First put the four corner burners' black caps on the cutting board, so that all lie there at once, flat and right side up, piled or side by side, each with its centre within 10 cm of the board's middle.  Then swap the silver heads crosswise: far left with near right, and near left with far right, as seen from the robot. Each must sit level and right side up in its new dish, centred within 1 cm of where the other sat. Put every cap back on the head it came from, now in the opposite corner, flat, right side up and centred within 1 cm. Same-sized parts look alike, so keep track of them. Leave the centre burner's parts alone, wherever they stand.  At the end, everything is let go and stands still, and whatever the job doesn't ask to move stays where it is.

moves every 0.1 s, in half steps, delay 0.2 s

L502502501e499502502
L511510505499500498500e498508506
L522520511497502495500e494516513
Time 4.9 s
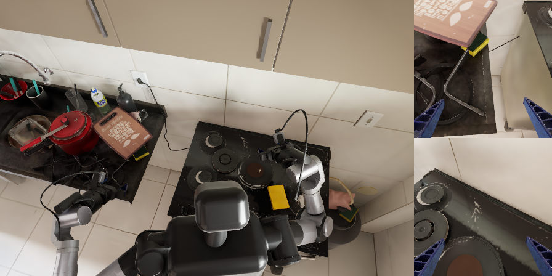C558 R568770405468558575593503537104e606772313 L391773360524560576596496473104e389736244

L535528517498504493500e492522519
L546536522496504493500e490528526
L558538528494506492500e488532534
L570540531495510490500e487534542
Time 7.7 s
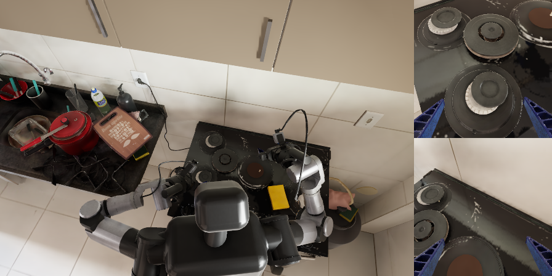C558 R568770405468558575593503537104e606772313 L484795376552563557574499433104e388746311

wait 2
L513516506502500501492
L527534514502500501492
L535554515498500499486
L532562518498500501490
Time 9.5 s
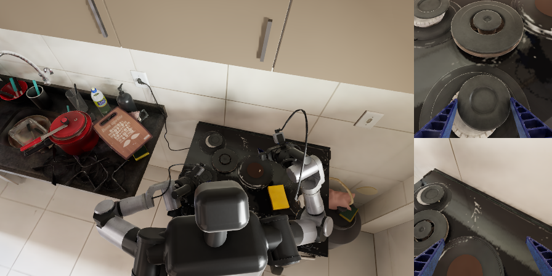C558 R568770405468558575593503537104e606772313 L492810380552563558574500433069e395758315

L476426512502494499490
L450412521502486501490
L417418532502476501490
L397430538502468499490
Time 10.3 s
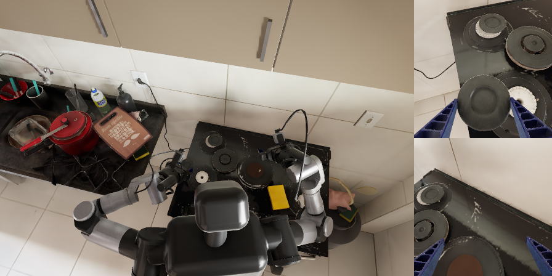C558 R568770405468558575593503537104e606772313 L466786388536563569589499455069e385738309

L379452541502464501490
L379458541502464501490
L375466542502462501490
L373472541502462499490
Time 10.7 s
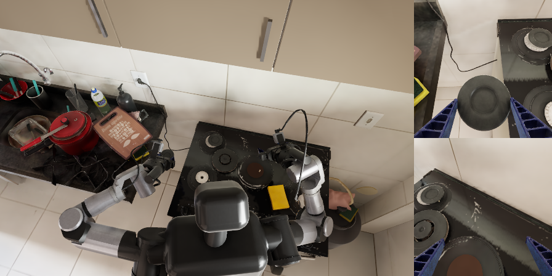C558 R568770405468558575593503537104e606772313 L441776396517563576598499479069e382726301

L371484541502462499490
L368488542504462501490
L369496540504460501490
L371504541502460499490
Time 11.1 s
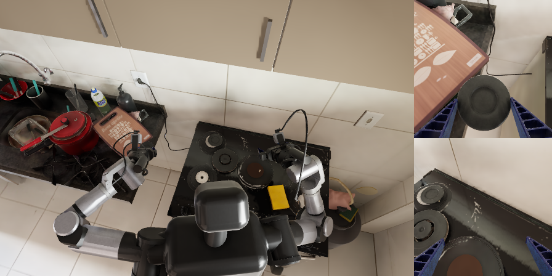C558 R568770405468558575593503537104e606772313 L415772405496562578600499506069e381722298

L384508539502466499490
L392506534502468501490
L422506525502476501490
L447502518502484499490
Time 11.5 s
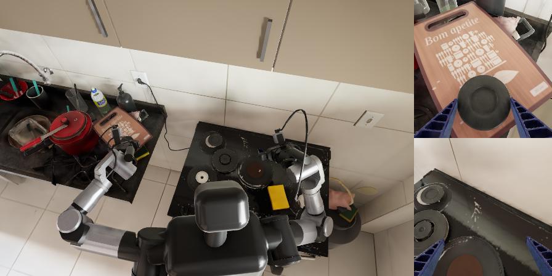C558 R568770405468558575593503537104e606772313 L390773413475561575595498533069e381725300

L474500509502492499490
L491498503
L501498502
hold
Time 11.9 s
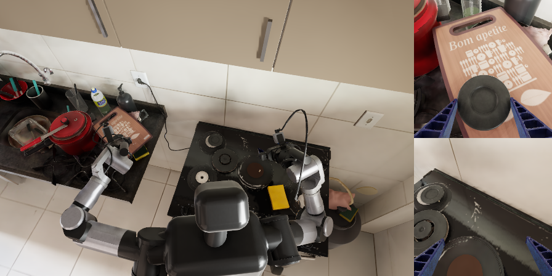C558 R568770405468558575593503537104e606772313 L380774415468560573591497542069e382728303

hold
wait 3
L504510501
L508524502500502500490
L508536502
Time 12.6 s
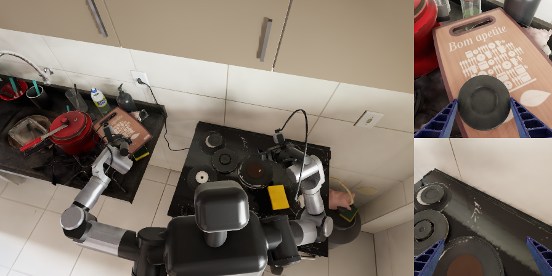C558 R568770405468558575593503537104e606772313 L380774416468560573591497542069e382728303

Re512490493 L504536501
Re515488492 L500530500
L499524498
L498514499
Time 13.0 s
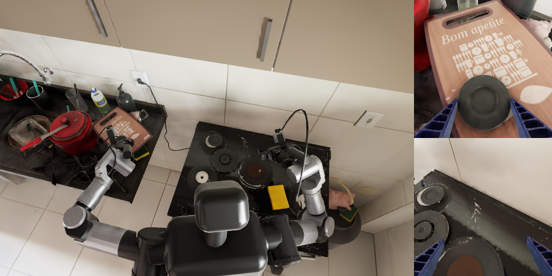C558 R568770405468558575593503537104e607771312 L382780416469560574591497541069e382731304

L498506499
L498502499499500502518
L498502499499500502518
L499480498500500500513
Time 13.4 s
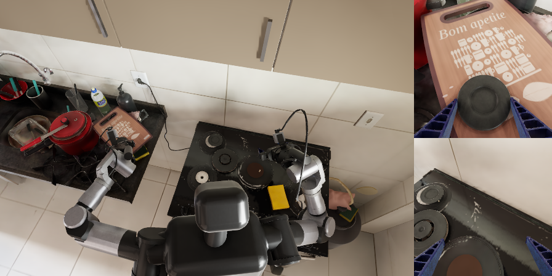C558 R568770405468558575593503537104e608770312 L382782416469560574591497541071e383732304

L501456498
L532438505500510500500
Re510492495 L567438512498520499500
Re510492495 L602458516499528502505
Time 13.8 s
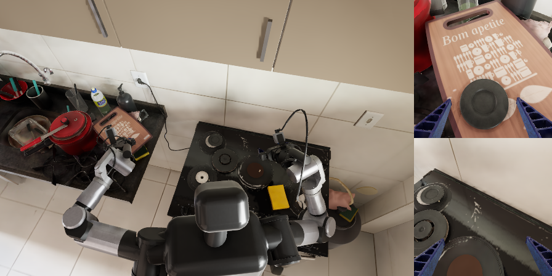C558 R568770405468558575593503537104e608770312 L383777416470560574592498539086e383730304

L622480518499534502505
R513506485494500498500 L635500517496538501512
R524512470489502495500 L630498518498536501510
R546520449484504491495 L633502517498536499505
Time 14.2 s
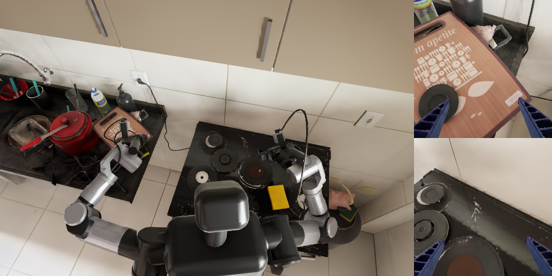C558 R568770404468559575593503537104e609769310 L405769420486561578598499519092e385729309

R556526431480504490495 L633510515498536499500
R570530419478506489500e541460431 L631518516498536499500
R574532412478506489500e542454416 L628524517498536499500
R579534409478508489500 L625532516498536499500
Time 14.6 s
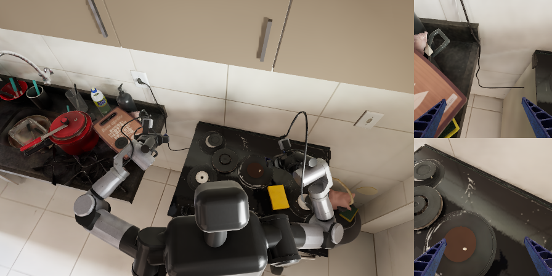C558 R578775392473570567594503535099e613766304 L433771423507562578600500491099e390734318

R577534408480508490500 L625538516498534499500
R575534410485506494500e502482402 L622544518498532499500
R573534409489506495500e495478390 L620546517498534499500
R578536406491508495500 L616550516498534499500
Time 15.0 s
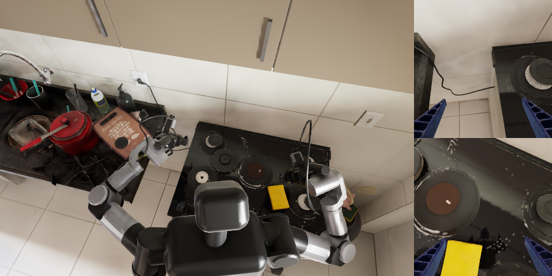C558 R593783373481581556595501531099e617762287 L460777427527562573594500465099e399740328

R573534409492508498500 L616552516500532500500
R566530419494508498500e469482407 L606550515498528499500
R559524428498508499500e469472414 L594546513498524499500
R546518445498506499500 L563532513500516500500
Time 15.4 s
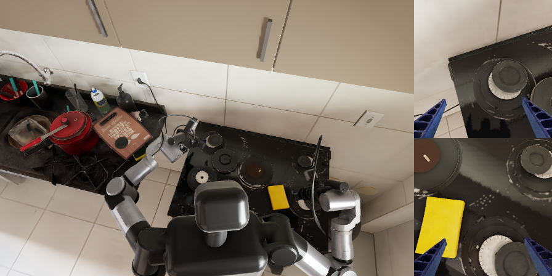C558 R608790354485584552596500527099e612761267 L485787430545563564582500442099e411745336

R531512465 L544524507498512499500
R515504486 L519510506
R507500498e502484488 L503504503
Re505482491 L498500501
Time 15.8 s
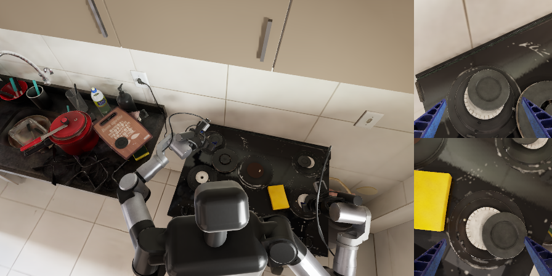C558 R616794344487585551597500525099e607759256 L498793432552563558574500433099e421748341

hold
hold
hold
R509512505 L507514506500504500500
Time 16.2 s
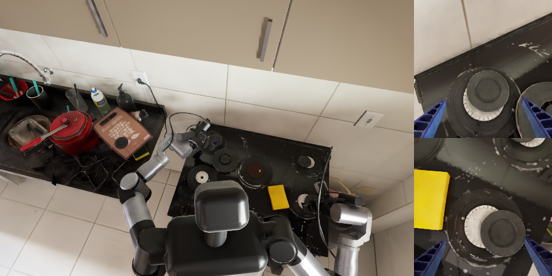C558 R617794344487585551597500524099e607757254 L498794432552563558574500433099e422748341

R519526508 L512528514500506500500
R529540509 L521546521498510499500
R534550510 L524552524500512500500
R527550508 L515552521500506500500
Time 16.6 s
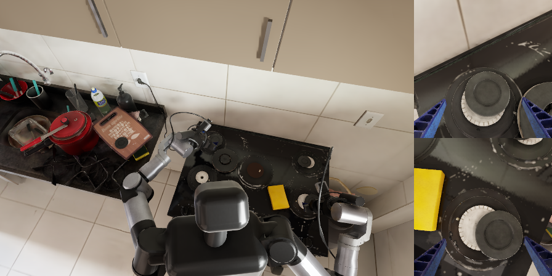C558 R620798345487585551597499525099e607758255 L501798434555563555571500429099e425750342

R517546507 L510546516498504499500
R507536504 L503538509
R504530501 L499530504
R502516501 L499516502
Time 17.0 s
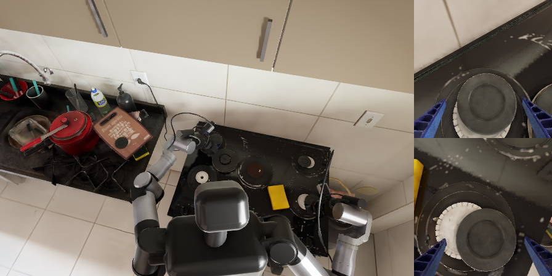C558 R625807346487585551597500525099e606761256 L504807437558563552566500425099e434753344

R500506500 L501506498
R501506496
R501506496
R501506496499502502470 L498502501500500500470
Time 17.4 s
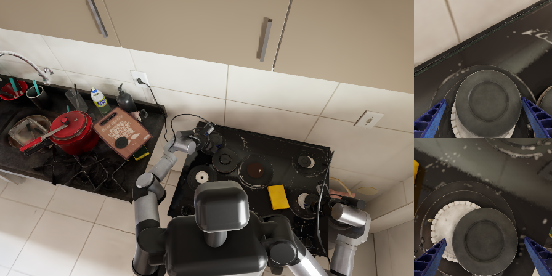C558 R625809347487584552597500525099e605762257 L504810437558563552567500425099e436754343

R501506496499502502470 L498502501500500500470
R503506497498502499483 L500502500500500500483
R504506495498502499488 L502500499500500500488
R504484495498500499488 L501478498500500500488
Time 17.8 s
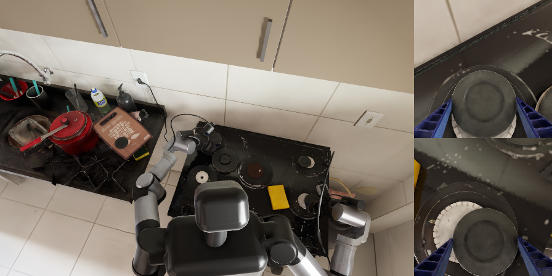C558 R624809347486584552597501524082e605762257 L504810438558563552567500425083e436754343

R503462497498500499488 L500454500502500501488
R476440518501496498490 L470422503502492501490
R447434532501492498490 L444408498502484501490
R412454549501486496490 L409414498503476503490
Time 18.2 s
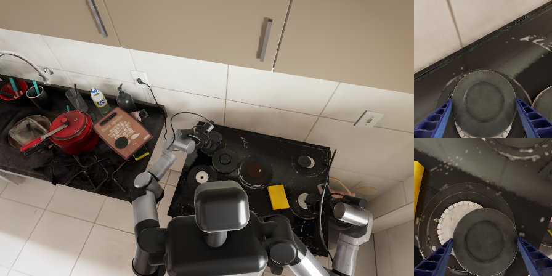C558 R624805347486585551597501524082e607760258 L503804437557563552568499427083e432751343

R392478560501482496490 L396428492501470502490
R381488565502480499490 L383436492501466502490
R382488565502482501490 L383434492502468501490
R381488563500480500490 L379438493502466501490
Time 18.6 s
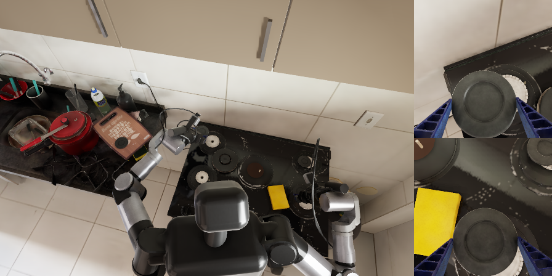C558 R605797357483585550595501532082e613758266 L483788437544563563582499443083e416744339

R383488563501480498490 L375444494502464501490
R381490563502482499490 L375454494502464501490
R380492560502480499490 L368460494504462501490
R378496558500480500490 L366472494504460501490
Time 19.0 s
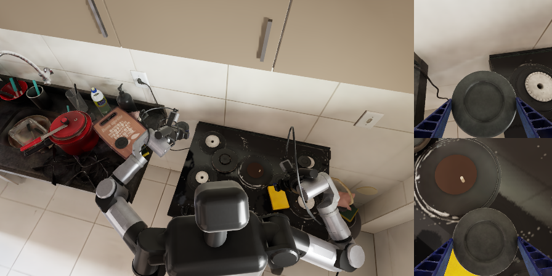C558 R581795370477585547590501543082e620754285 L457776436526563573594499467083e402737332

R381498556500482500490 L364480493502460501490
R382502554502482499490 L364492493502460501490
R378504551502480499490 L360496494504460501490
R375510548500480500490 L373504493502462501490
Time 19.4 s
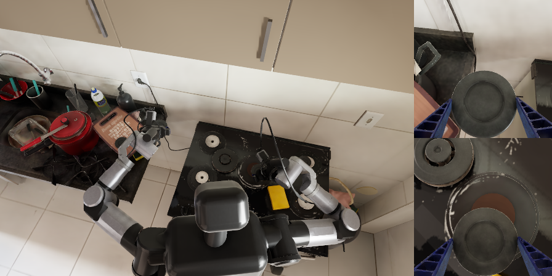C558 R556794383471585544584500554082e619750311 L428771434503562579600499497083e394734324

R375512548500482500490 L378506495502464499490
R376516544500484500490 L414506495502474499490
R377518541500482500490 L437502496502482501490
R378522539500482500490 L471498500500492500490
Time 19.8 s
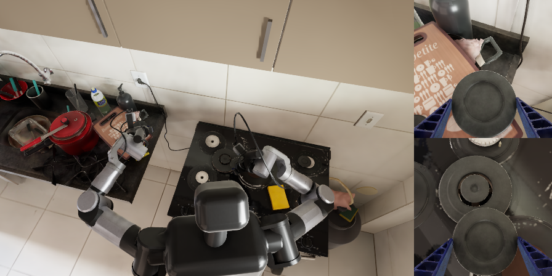C558 R531797393466585541577500564082e604755334 L403772433483560578597498523083e391733320

R378524539500484500490 L485498500
R376524538498484501490e400500549 L498496501
R378524539499484502490e399492543
R393522537500486500490
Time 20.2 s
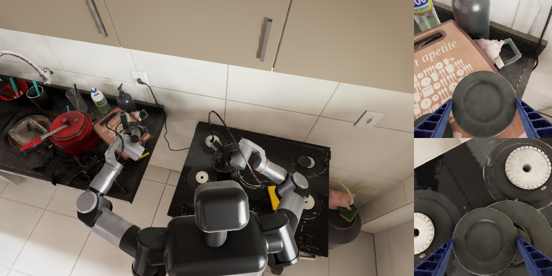C558 R505801401461585536567500574082e582760347 L397773433479560577596498528083e390733319

R403520532500486500490
R429514527500492500490
R453510519500496500490
R478504510
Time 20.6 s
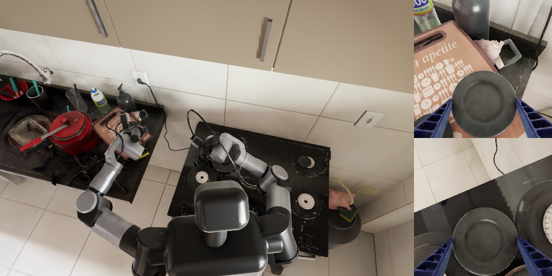C558 R483806408457585531559500581082e564758354 L397772433479560577596498528083e390733319

R493500504
hold
hold
hold
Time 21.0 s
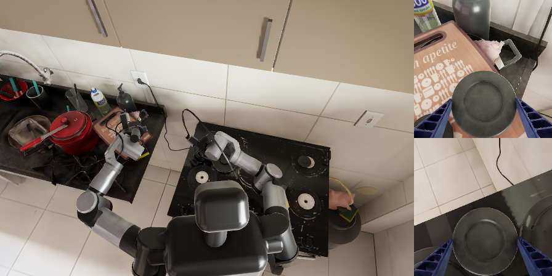C558 R478807409456585530558500582082e559757355 L397772433479560577596498528083e390733319

hold
R498514501 L499514502
R495526503 L496526505
R498536499 L494536505
R500536500 L495538503
R502532499 L498532499
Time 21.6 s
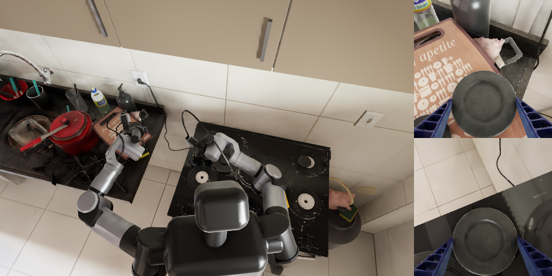C558 R477810410456584531558500582082e559758354 L397775434479560577596498528083e391734319

R501526498 L500526500
R500514500 L500514500
R500506500 L500506500
R502504499498500499518 L500502500501500502518
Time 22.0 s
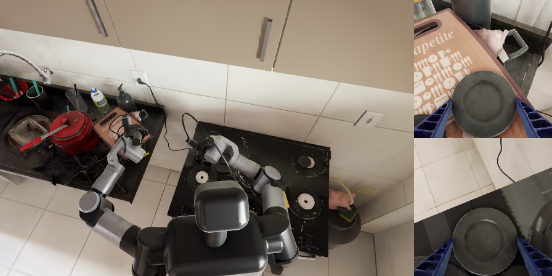C558 R477815410456584531558500582082e558760353 L397781434479560577596498528083e391737319

R502504499498500499518 L500502500501500502518
R502480499498500499512 L502480499500502500512
R503456497 L501458498
R535436500502506501500 L532438491502510501500
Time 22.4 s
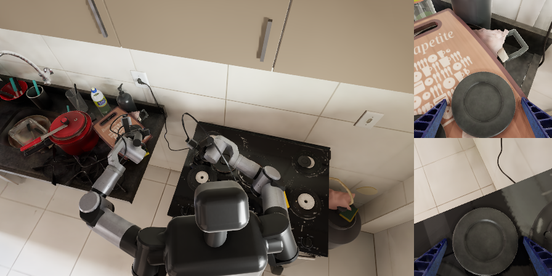C558 R477815410456585530557500582098e559760353 L397781434479560577596498528098e391736319

R571432498502510501500 L568440481499522502500
R606450494500512500500 L603462470498536501500
R624468491502516501500 L620482463498542501500
R634480490500518500494 L627502459498544501500
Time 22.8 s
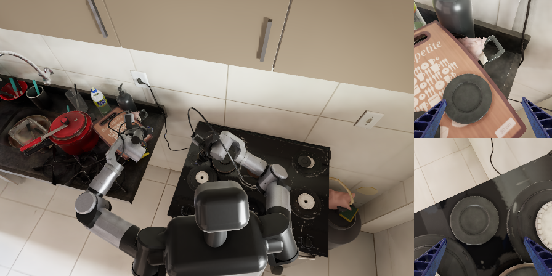C558 R488803409458585532562500579098e567757354 L407770431488561578599499516099e389732318

R631478487500516500494 L627508459499544502500
R633476489502518501490e590502450 L623526459499542502500
R633478489500518500493e586498444 L621542459498540501500
R633482489500518500500 L617566458496538499500
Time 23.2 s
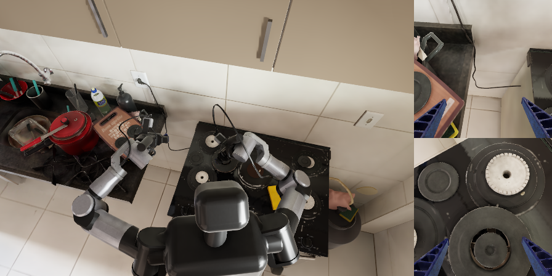C558 R516798407463585538571500570092e588756347 L433770423512562578599500485099e388731316

R634482490500518500500 L611574462498538499500
R634486490500516500500 L600588465499536502500
R636486493502518501500 L595592468500532500500
R636490491500520500500 L584590469498528499500
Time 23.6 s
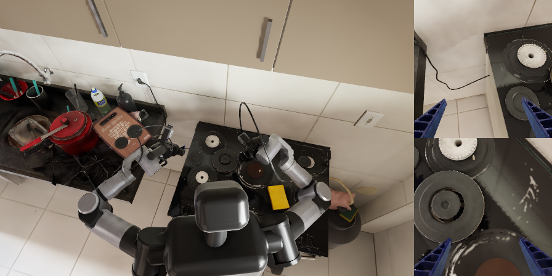C558 R544795405468585542580500561087e605753334 L457783415533562571590500457099e390738318

R637494489500518500500 L573584474498524499500
R639498489500520500500 L549562481500516500500
R641500490500520500500 L533544487498510501500
R640500492500520500500e518498445 L514520496
